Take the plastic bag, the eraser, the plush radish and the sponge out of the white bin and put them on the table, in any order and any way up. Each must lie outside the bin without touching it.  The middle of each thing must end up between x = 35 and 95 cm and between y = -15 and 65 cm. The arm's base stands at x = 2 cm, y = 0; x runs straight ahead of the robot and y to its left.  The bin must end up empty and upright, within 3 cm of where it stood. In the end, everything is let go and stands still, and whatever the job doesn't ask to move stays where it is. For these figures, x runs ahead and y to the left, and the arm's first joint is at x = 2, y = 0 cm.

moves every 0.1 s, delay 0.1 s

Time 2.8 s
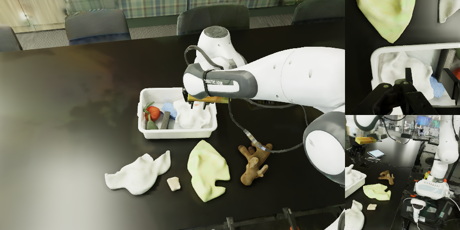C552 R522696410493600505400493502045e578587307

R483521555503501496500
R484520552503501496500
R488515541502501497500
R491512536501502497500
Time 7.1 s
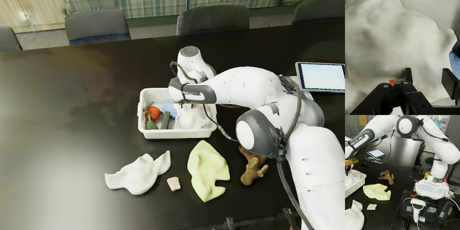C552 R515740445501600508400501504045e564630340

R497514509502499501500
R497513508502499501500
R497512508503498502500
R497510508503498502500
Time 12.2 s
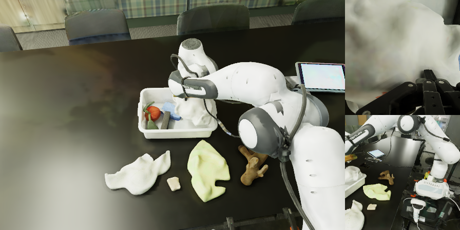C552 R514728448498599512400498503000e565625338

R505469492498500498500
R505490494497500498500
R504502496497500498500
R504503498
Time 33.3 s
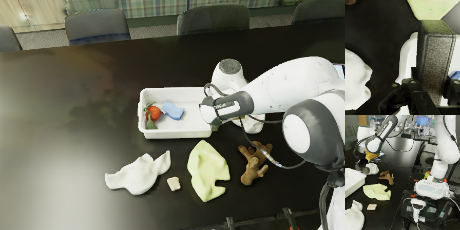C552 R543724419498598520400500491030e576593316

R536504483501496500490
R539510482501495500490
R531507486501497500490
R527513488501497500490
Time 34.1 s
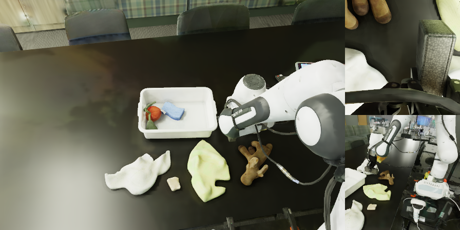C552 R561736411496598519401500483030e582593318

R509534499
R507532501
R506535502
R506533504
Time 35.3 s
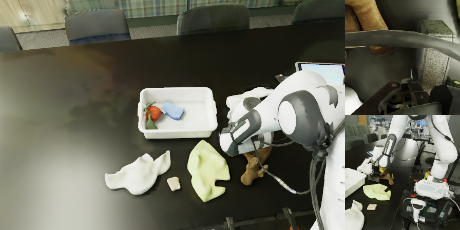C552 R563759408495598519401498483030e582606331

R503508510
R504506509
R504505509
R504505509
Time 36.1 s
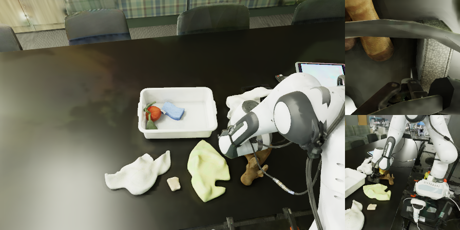C552 R563762409495598519401498483030e581609333

R503500507501499498522
R502500504501499499514
R501500502500499499505
hold
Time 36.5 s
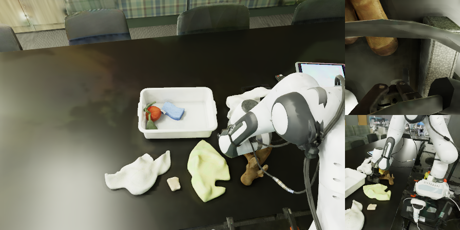C552 R564763411496598520402500482051e580610334

hold
R500498499
R499499498
R499499498
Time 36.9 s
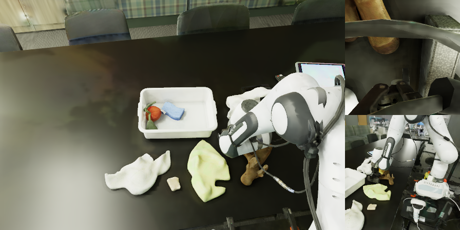C552 R564763411496598520402500481051e580610334

R499499498
R500499498
R500499498
R500499498
R500499498
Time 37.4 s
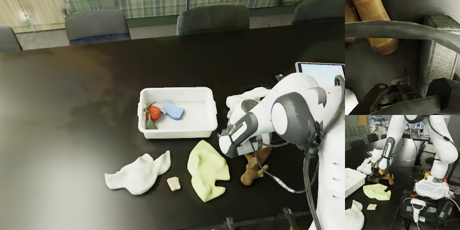C552 R564763411496598520402500482051e580610334

R500499498
R500499499
R500499498
R500499499
hold
hold
hold
R500498499
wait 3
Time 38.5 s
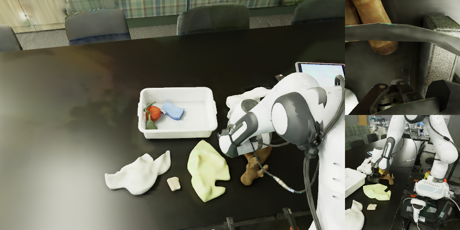C552 R564762411496598520402500482051e580609333

hold
R500493496
R501486494
R501472490
R502460486
R499446482
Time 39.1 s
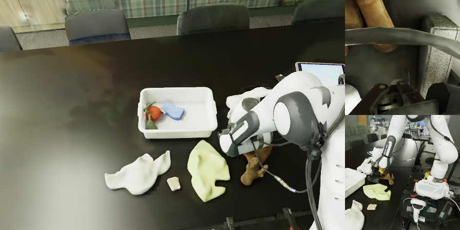C552 R564757410496598520402500482051e581605330

R495436479500501501500
R478439486499503503500
R462446493499505505500
R453464502498506506488
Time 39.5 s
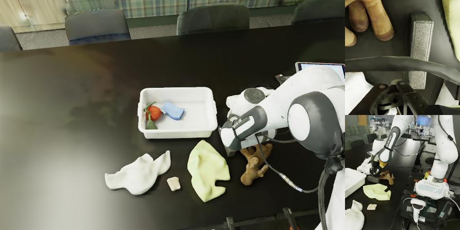C552 R561742407496598520402500483051e581596321

R451481508498506507488
R452494514498506507491
R452500520498506506500
R452502524498506506500
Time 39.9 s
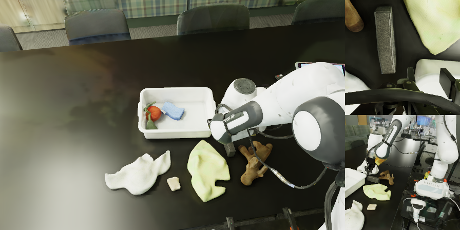C552 R547733407492598519401495487039e579592316

R450504526498506507500
R449505527498506507500
R448505527498506507500
R449505528498506507500
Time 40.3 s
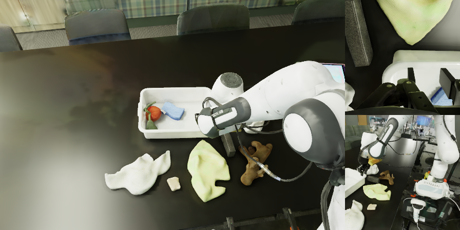C552 R532731412488598518401490492039e575595318

R448505528498506507500
R447505528497506507500
R447506527497506507500
R447506527498506507500
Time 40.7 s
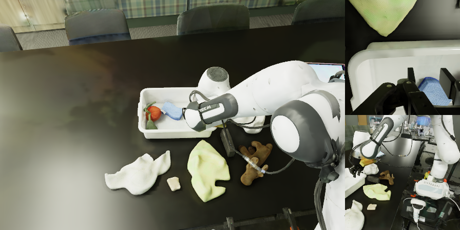C552 R520730416485597517401486496039e571598321

R446506528498506508500
R447506527498506508500
R447506527497506508500
R447506528497506507500
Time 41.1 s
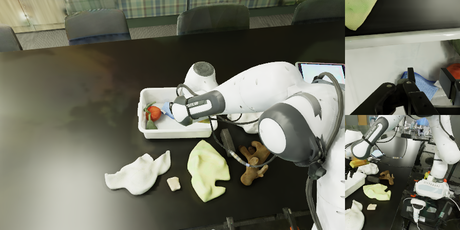C552 R505728422481597517402480501039e566604325

R449507527497506507500
R459508523498504506500
R464509521498504506500
R469509519498504506500
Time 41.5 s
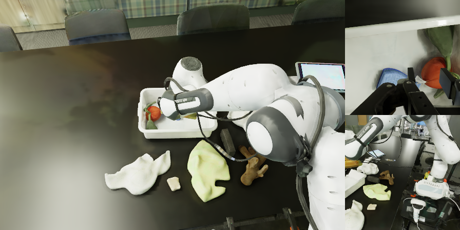C552 R494727426478596516403477505039e563608327

R471508518498504505500
R473507516498503505500
R476507514498503505500
R479508513498503505500
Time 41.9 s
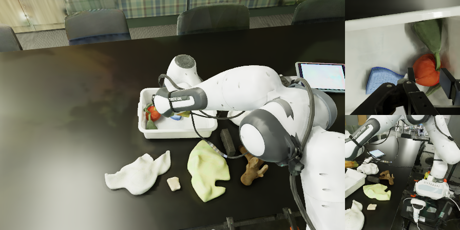C552 R487727429477596516403475507039e560612329

R481508512498503504500
R482509511499502504500
R482508511499502504500
R482508510499502504500
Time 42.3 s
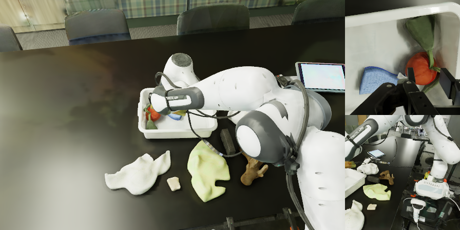C552 R484727430476596516404474508039e559614330

R486509509498502504500
R489509508498502504500
R491509508498502503500
R492509507499501503500
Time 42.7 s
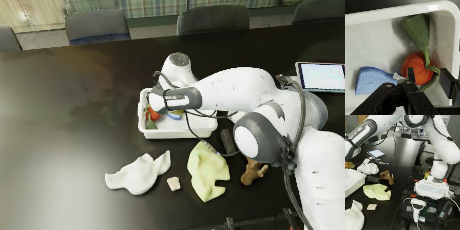C552 R483727431475596516404473509039e558616330

R492508507499501503500
R492508506499501503500
R493508506
R495506504
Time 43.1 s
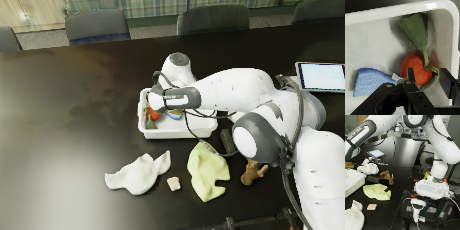C552 R481728432474595516405472511039e557617331

R497503503
hold
R500498501
R501498500
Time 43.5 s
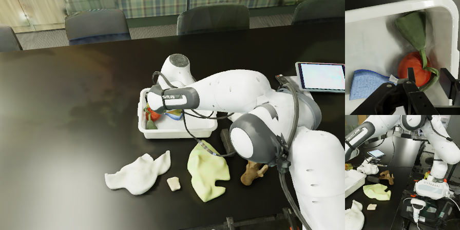C552 R480729433473595516405471511039e557619332

R502498499
R502499498
R502499498
R502499498
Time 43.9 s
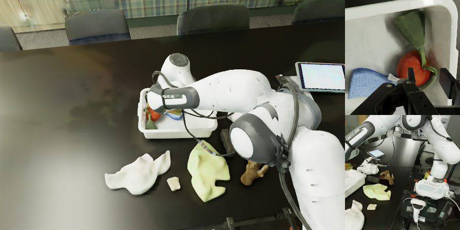C552 R480729433473595516405471510039e557619332

R502499498
R502499498
R502499498
R502499498
R502499498
R502499498
R502499498
R502499498
R502500498
R502500498
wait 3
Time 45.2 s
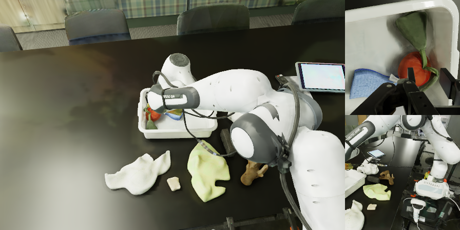C552 R481729432473595515405471510039e557619332

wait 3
R497507502500502500500
R495514503
R491527505500505500500
R486539508501507501500
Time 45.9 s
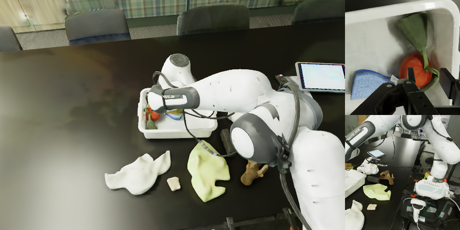C552 R481731431474595515405472511039e556620332

R482548512501508501500
R478551516502508501500
R480539518502506502500
R481534520503505502500
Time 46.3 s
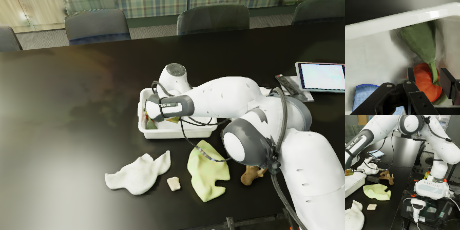C552 R479741431475596514405473515039e554625333

R482530520503504502500
R485522519503504502500
R485522518503504502500
R485522517502503502500
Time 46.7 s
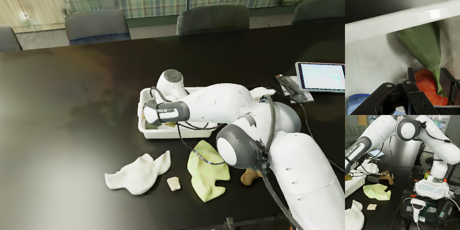C552 R477749432475596515405473516039e551633335

R486519516502503502500
R487518515502503501500
R488517513502503501500
R489516512502503501500
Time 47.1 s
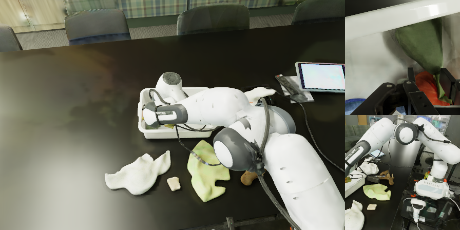C552 R475753434475595516405472516039e550638336

R490515511502503501500
R490515511502503501500
R491514511502503501500
R492514511501503501500
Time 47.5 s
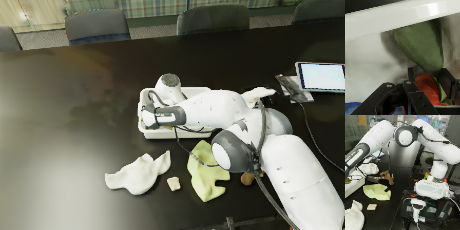C552 R474755434474595516405472516039e549641336

R493514511501503501500
R494513510501503501500
R494512509501503500500
R494509508501503500500
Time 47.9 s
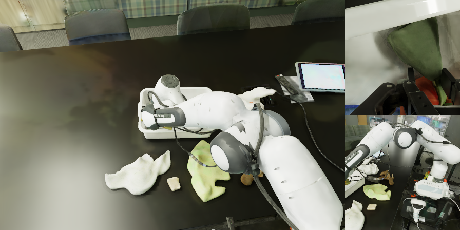C552 R474757435474595516406471516039e549643337

R494507508501503500500
R494506507501503500461
R495506507501503501461
R495506507501502500464
